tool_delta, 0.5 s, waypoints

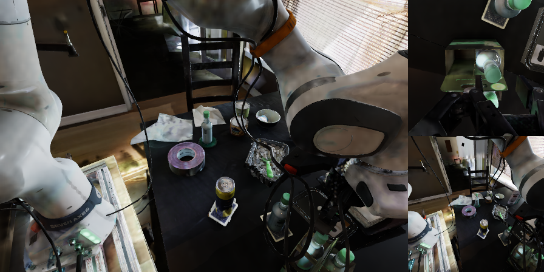R 250 429 205, 2 100 -2, 74 0 67, 46. Camera 647, -2 66 75, 100 3 0

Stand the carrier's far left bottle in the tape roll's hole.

R491499542500504498499
